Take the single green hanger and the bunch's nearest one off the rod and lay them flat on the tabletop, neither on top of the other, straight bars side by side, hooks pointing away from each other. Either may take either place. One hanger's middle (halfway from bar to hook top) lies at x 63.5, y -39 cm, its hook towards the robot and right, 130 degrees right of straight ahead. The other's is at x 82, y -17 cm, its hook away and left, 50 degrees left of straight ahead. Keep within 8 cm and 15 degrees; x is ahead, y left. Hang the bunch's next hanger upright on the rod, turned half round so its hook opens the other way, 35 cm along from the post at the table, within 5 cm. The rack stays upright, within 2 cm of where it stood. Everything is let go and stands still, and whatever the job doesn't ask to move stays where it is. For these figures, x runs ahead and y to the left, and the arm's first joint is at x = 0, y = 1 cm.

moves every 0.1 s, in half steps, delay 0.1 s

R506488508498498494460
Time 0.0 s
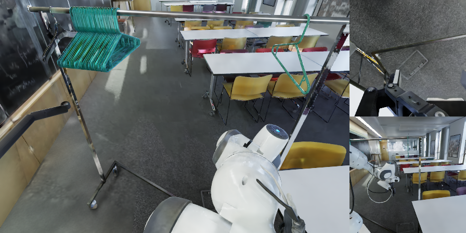C537 R569681373489598514425482563088e515572270

R515474517495496486460
R532446534488490471460
R545422549482486459460
R558394567477484445466
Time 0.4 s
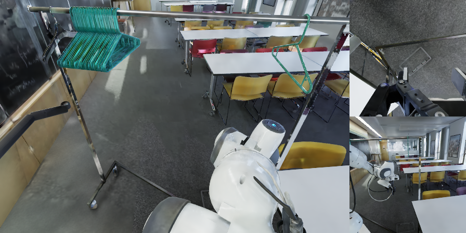C537 R571676375496599512421490561062e515572271

R571374580474482435476
R579362587472482430485
R584356591472482428494
R584354593474482425500
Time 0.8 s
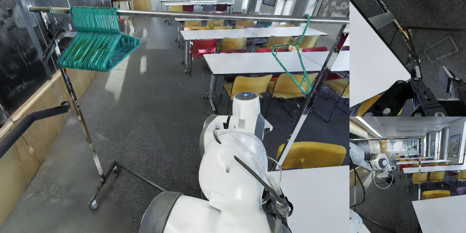C537 R578661384524597503417520552033e514572275

R584352593476484425500
R580352593478484425500
R576350594480486425500
R570350594479486423500
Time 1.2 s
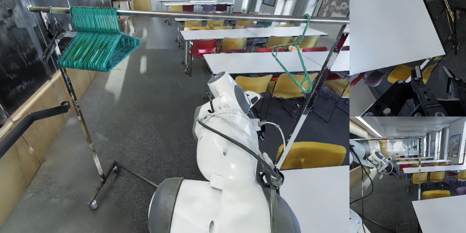C537 R590635398565576496430562535033e518573285

R566348596479486423500
R558352597482488425500
R552356597482488425500
R543368590484490431500
